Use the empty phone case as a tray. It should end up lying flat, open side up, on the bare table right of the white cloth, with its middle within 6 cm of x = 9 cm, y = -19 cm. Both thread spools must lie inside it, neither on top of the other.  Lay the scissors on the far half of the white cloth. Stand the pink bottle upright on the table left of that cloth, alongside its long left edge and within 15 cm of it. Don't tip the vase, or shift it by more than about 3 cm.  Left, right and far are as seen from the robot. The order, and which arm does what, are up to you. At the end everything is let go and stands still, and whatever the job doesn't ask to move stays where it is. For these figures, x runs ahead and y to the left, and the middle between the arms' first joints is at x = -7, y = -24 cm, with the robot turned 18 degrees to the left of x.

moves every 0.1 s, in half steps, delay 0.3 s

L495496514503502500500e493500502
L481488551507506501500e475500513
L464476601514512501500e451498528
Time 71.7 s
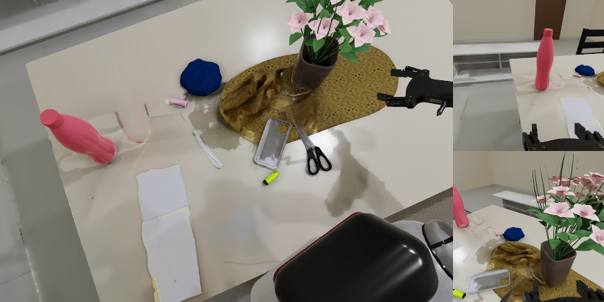C576 R590660330432558545554497584064e625641254 L421661211484558580598497521065e476642153

L457464644520518500500e430496542
L457454672522520502500e416488556
L465448691520522503500e412482568
L476446697515520504500e413472576
L487444690511516506500e419464579
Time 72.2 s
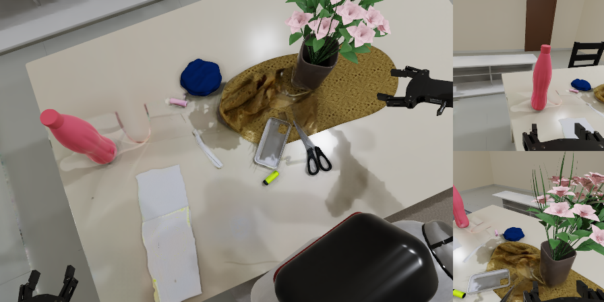C576 R590660330432558545554497584064e625641254 L414656234493549587599494512065e466641160

L495446669508514509500e431460576
L500454640505510509500e446460567
L499464606504506508500e461466553
L499476563502504507500e477478533
L499488524e490490513
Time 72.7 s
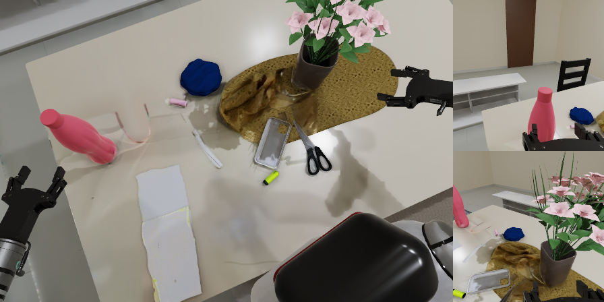C576 R590660330432558545554497584064e625641254 L410644280505539592600496496065e447635177

L499496504
hold
hold
hold
L499504512
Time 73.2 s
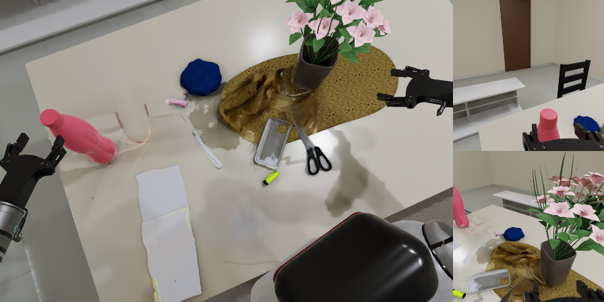C576 R590660330432558545554497584064e625641254 L410640291506538592600500493065e442630184

L500508523
L502510530
L504512528
L504512528
L504512528
L505512529
L505512529
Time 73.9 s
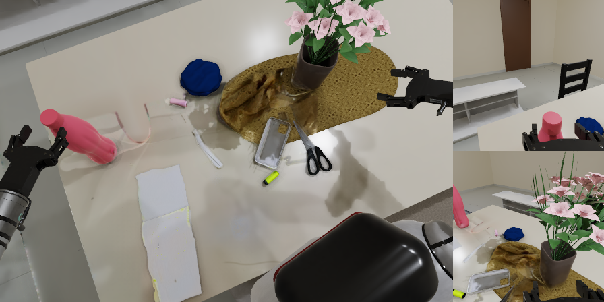C576 R590660330432558545554497584064e625641254 L410643297506538592600500494065e442630188

L504512528
L502508520
L503506515
L503506515
L504506511500500500460
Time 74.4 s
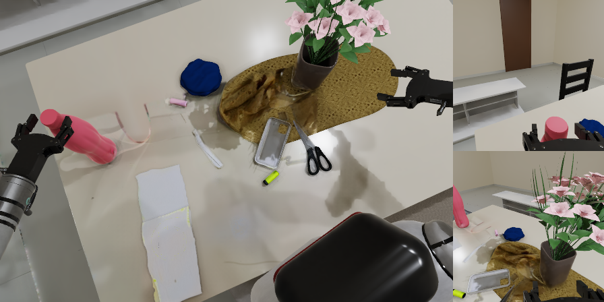C576 R590660330432558545554497584064e625641254 L410645303506538592600500494065e442630192

L504502505500500500460
L500502503500500500468
L502502501500500500486
L502502501500500500486
L502502501500500500486
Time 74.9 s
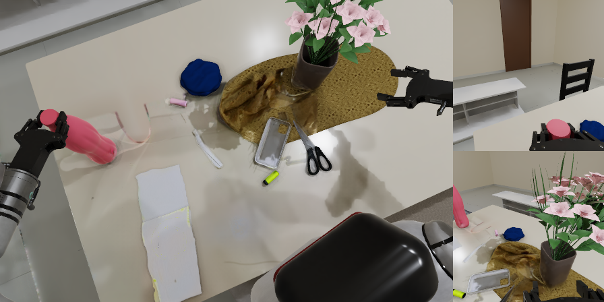C576 R590660330432558545554497584064e625641254 L411646305506538592600500494035e442630194

L502482501
L502462501
L499444502
L497444500
L497464500
L497484500
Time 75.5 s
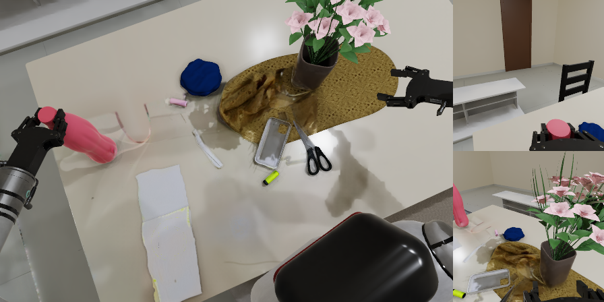C576 R590660330432558545554497584064e625641254 L411642305506538592600499494035e441629194

hold
L498496499
L498496499
L498496499
L500496500
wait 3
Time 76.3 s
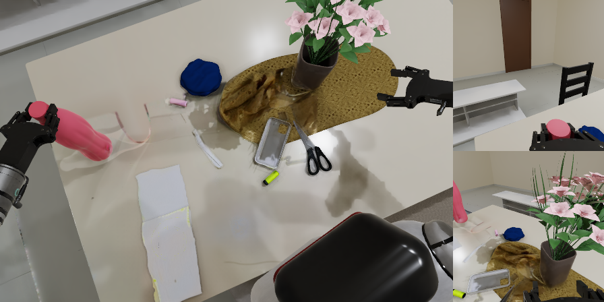C576 R590660330432558545554497584064e625641254 L411636305506538592600500494035e440626194

hold
L499506482498502499490e499500489
L500518434497506498490e499504456
L505526380496512495490e504508417
L516526343498516496490e511506395
L531514337500518500490e519502388
L538504360502518501490e522496403
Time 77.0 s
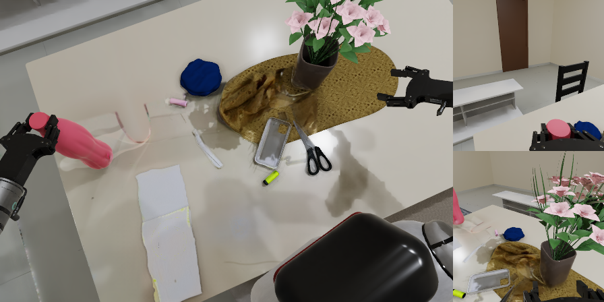C576 R590660330432558545554497584064e625641254 L412638297510539592599499490035e440627188

L527498407502512501490e515494438
L512498461e507498475
L503498492
hold
hold
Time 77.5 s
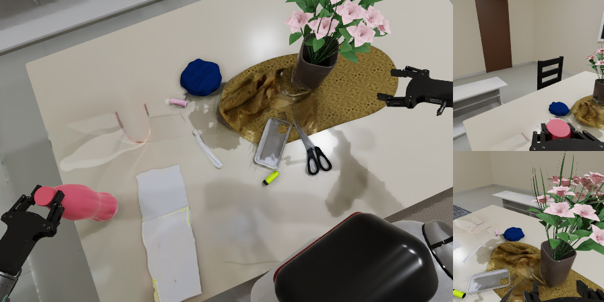C576 R590660330432558545554497584064e625641254 L418640265521538590597501477035e443627167

hold
L502512501
L502524501
L502532501
L500524500
L500518500
L500516500
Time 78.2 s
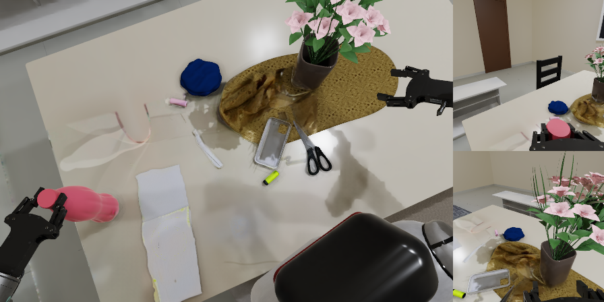C576 R590660330432558545554497584064e625641254 L418642265522538590597501476035e444628167

L500512500500498497524
L502506501500498497524
L502504501498500499518
L503504500
L501504498
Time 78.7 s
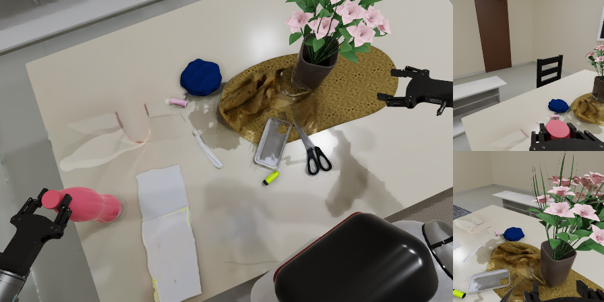C576 R590660330432558545554497584064e625641254 L418645265522538590597500477055e445629167

L501506498
L500504500
L496490482
L493476464
L483458441
L479450426
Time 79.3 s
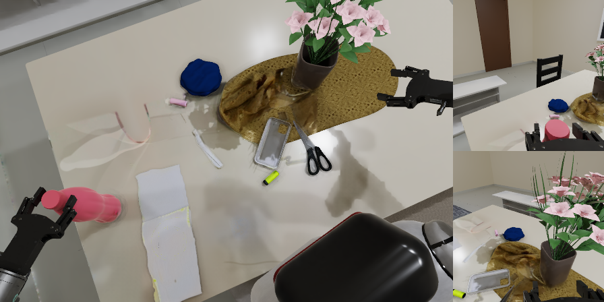C576 R590660330432558545554497584064e625641254 L418645264522538590597500476058e445628166

L482454435
L486466449
L492482474
L496494492
hold
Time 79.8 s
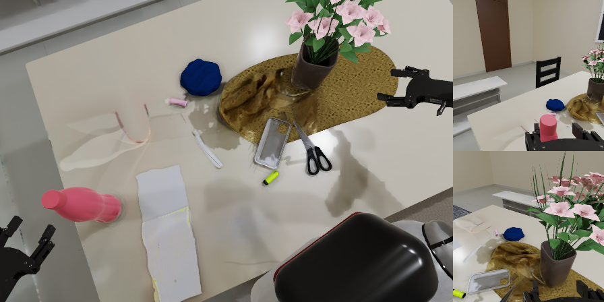C576 R590660330432558545554497584064e625641254 L415635249522538590597500476058e443622160

hold
R496506499498498499500e499502502
R484522495495494496500e494504508
R464546487493486492500e486510515
R445566480489476489500e478514521
R431580472487470485500e474516528
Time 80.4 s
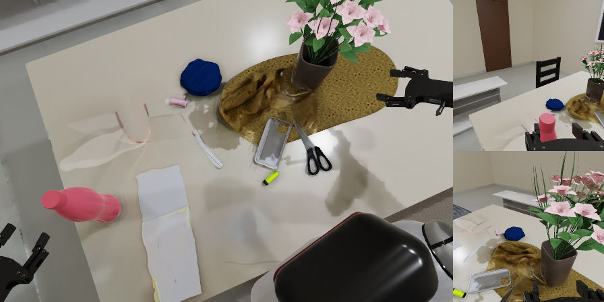C576 R590661330432559544553498585064e625642255 L414634248522538590597500476058e443621159

R423588463488464480500e465518531
R417594451487456477500e460518535
R416592442490448474500e454518540
R418590436493442469500e448516541
R426584435499438466500e445516538
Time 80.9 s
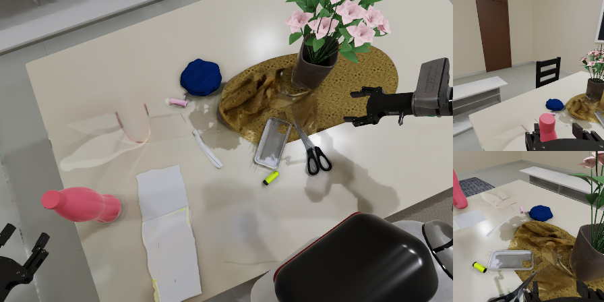C576 R574681322433572519529501596064e618645261 L414634248522538590597500476058e443621159

R438574439505434464500e441512537
R449562448513432464500e439510533
R457548461517430465500e437506532
R463536476521432466500e437504529
R469524491526434470500e439502523
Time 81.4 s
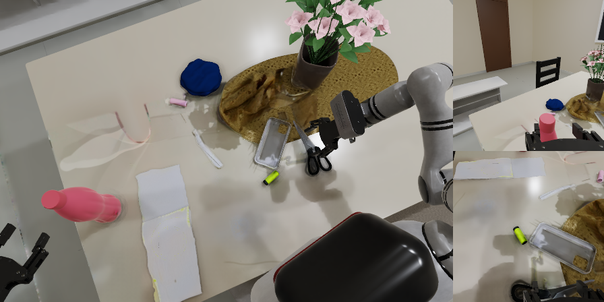C576 R554705304462592485467502594064e603649271 L414634248522538590597500476058e443621159

R472512504529438472500e442500519
R469502514530444475500e446496517
R466494521530450478500e451496515
R469488524528458484500e459496511
R472486519524464488500e468496505
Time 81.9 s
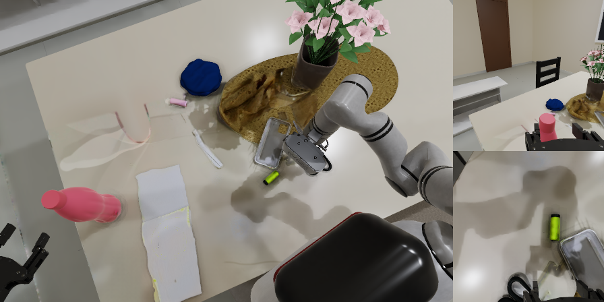C576 R547711302497600496420500560064e589649277 L414634248522538590597500476058e443621159

R478486516517474491500e475496503
R485490509509486495500e483498502
R495496504504496498500e494498501
hold
hold
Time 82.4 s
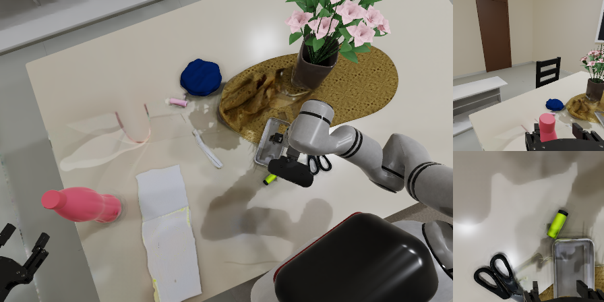C576 R540708307506599515407500536064e581649279 L414634248522538590597500476058e443621159

hold
hold
R502504501497500500460
R502508501493500502460
R500510503492500504468
R502510501489500504487e524484534
